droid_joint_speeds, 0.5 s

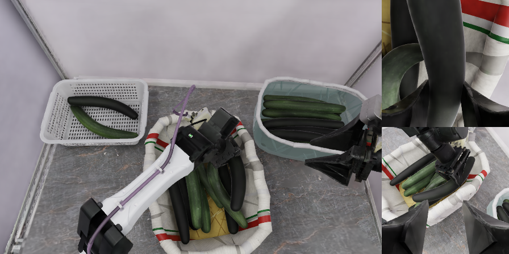R joints -15 86 118 -90 -68 -56, 280 -227 416, 42 85 -32, 89 -45 -2, 45. L joints -45 127 125 -54 -2 -73, 375 -102 175, 40 -37 -84, 37 -77 52, 37. Camera 70 20 888, 49 -1 -87, 0 -100 1

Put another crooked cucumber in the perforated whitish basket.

[0.00, 0.00, 0.00, 0.00, 0.00, 0.00, 0.48, 0.00, -0.05, 0.01, -0.02, 0.00, 0.01, 0.74]
